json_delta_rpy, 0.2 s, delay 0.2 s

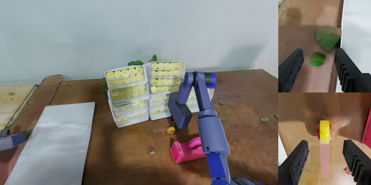R 726 -189 96, 0 0 -100, -98 -19 0, 36. L 661 605 56, 66 21 -72, 30 -95 0, 33. Base. Camera 325 -1 674, 74 -1 -67, 0 -100 1

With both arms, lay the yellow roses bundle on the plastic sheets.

{"right": {"position": {"x": -1.1, "y": -0.1, "z": 4.0}, "rotation": {"roll": 0.0, "pitch": 0.2, "yaw": 0.0}, "grip": 0.45}, "left": {"position": {"x": -2.4, "y": 0.2, "z": 3.2}, "rotation": {"roll": 0.0, "pitch": 0.2, "yaw": 0.0}}}
